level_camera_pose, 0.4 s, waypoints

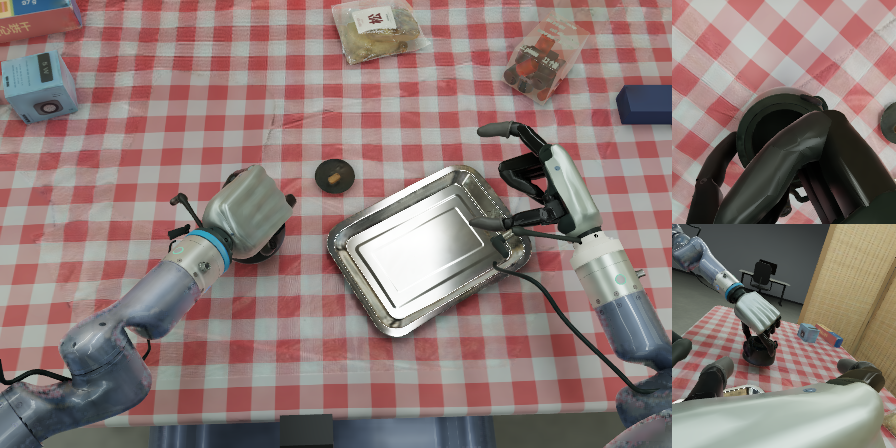R 179 675 388, -99 6 13, 11 -28 95, 94, tips 1 76 137, -9 158 143, -16 91 88, -32 91 75, -50 89 66. L -106 794 386, -11 98 18, 74 -4 67, 80, tips 13 79 130, 27 146 141, 27 87 81, 43 82 71, 59 85 60. Camera 862, 1 90 44, 100 -1 0
R545669347401506513511472595094t500500500i500500500m500500500r500500500l500500500 L473698347489598518574496567080t500500500i500500500m500500500r500500500l500500500

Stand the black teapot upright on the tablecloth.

R545669347401506513510472596099t500501499 L473700346483597520574499567036
